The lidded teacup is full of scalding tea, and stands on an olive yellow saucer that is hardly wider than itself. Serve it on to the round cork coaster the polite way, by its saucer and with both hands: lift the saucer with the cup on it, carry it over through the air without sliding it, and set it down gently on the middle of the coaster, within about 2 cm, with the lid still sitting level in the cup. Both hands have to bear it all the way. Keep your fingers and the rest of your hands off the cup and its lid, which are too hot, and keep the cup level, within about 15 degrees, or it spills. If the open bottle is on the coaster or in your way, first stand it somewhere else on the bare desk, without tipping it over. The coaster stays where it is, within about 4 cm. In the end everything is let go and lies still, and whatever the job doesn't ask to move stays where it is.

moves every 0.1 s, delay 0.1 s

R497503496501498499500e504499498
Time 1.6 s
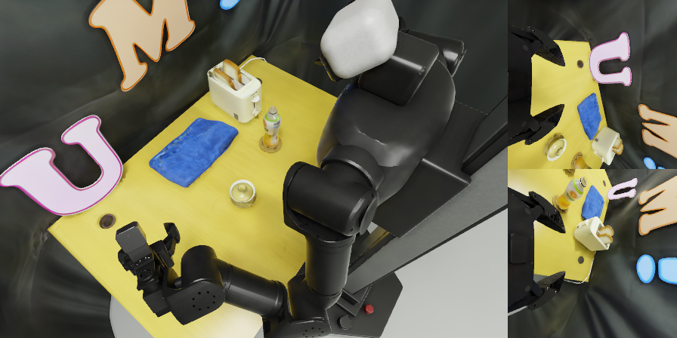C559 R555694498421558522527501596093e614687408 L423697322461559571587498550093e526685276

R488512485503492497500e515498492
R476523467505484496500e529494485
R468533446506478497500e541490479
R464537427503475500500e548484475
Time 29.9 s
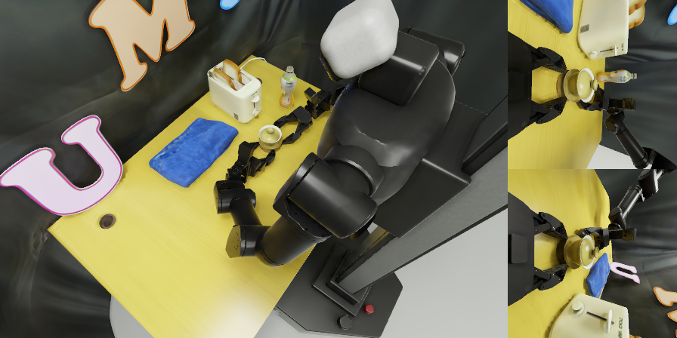C559 R518750439420531448446500584061e618679430 L510751432550531581585500447060e503685310

R500502498
hold
R501501498
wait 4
R502501500 L499501499
R503501501 L498501497
R506501503500501500505 L496500495500500500505
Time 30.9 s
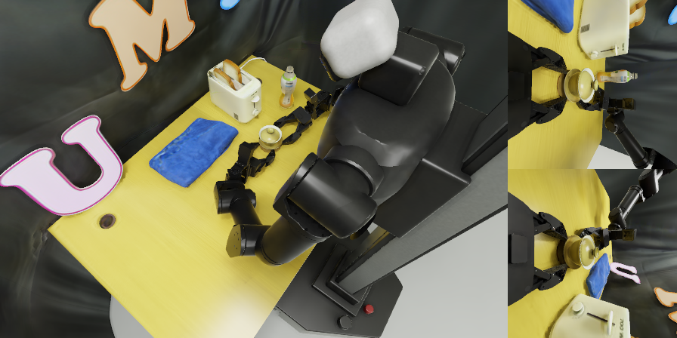C559 R518751438420531448446501584061e617679430 L510751432550531581585500447060e503685311

R508500505500501500505 L495500493500500500505
R510500508500500500513 L493499490500500500513
R511498510500500500511 L493498488500500500511
R511497512500501500521 L491497486500500500521
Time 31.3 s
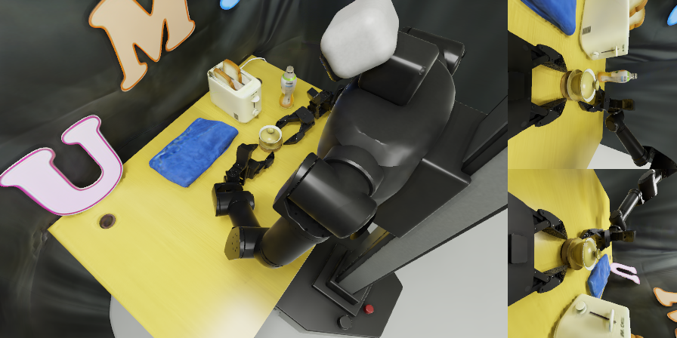C559 R521751439420531448445501584069e618679430 L509751429551531580585500447068e502685309

R512496511500501500517 L492497486500500500517e491497487
R511499507500500500512 L493498489500500500512e492497489
R510495507500500500509 L495496490500501500509
R509492508500501500505 L495490492500500500505
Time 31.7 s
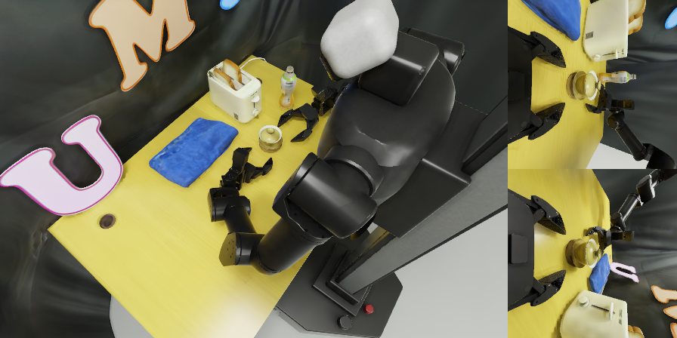C559 R526750442420531448446501584089e620678431 L506750424551532580585500447087e499684304

R509490508 L494490491
R507489505 L495488493
R504486504 L496486495
R503484503 L497484496
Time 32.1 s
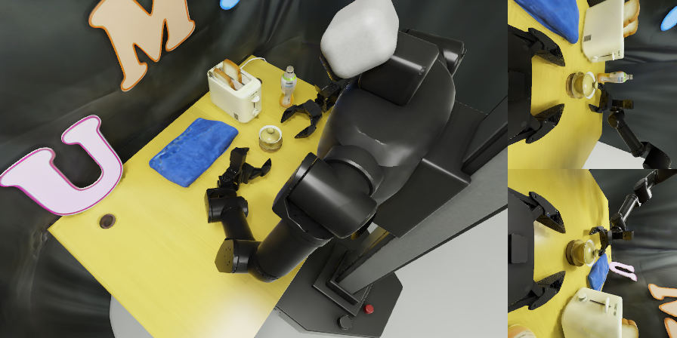C559 R528746444420531448446501584093e624676432 L504746422551532580585499447091e498683299

R502489502 L498489497
R501491502 L499490498
R500489502 L500489499
R501492502 L499491499
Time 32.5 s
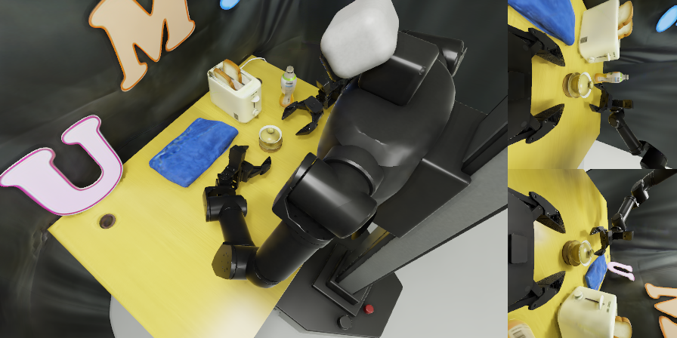C559 R529741445420531448446501584093e629673433 L504742421551532580585499447091e496682296

R501497501 L499496499
hold
hold
hold
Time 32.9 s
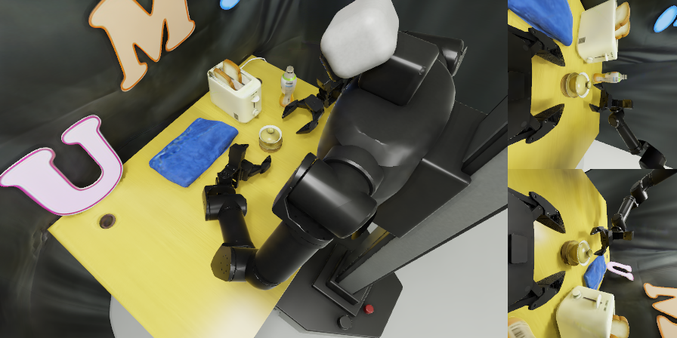C559 R529740445420531448446501584093e630672433 L504740421551532580585500447091e496682295

hold
hold
hold
hold
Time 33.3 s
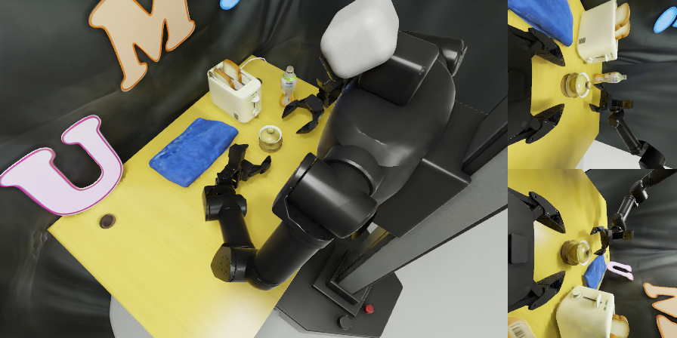C559 R529740445420531449446501584093e630672433 L504740421551532580585500447091e496682294

hold
hold
hold
hold
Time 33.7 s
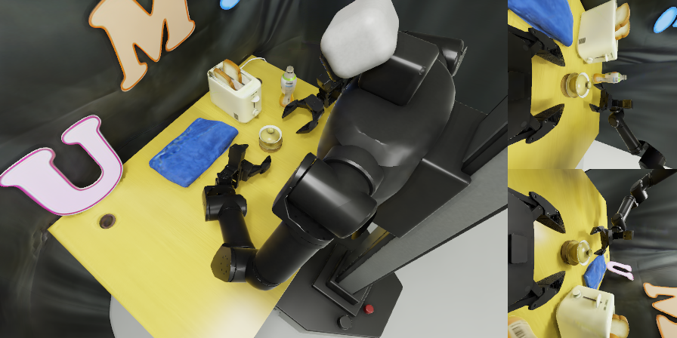C559 R529740445420531449446501584093e630672433 L503740421551532580585500447091e496682294

hold
hold
hold
hold
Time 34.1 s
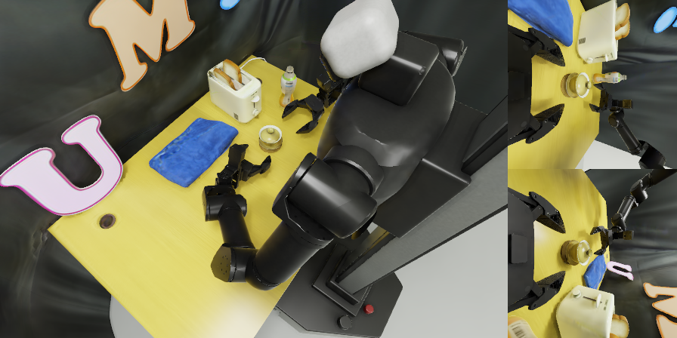C559 R529740445420531449446501584093e630672433 L503740421551532580585500447091e496682294

done
